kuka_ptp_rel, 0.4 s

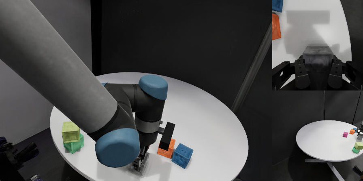R joints -225 -64 116 -142 -90 31, 465 -276 44, 0 1 -100, -97 -24 0, 45. Camera 115 -449 515, 75 47 -47, 58 -81 10

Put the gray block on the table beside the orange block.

PTP_REL {A1 6.03, A2 -0.61, A3 -13.03, A4 13.53, A5 -0.03, A6 6.44}
GRIP(5.3)
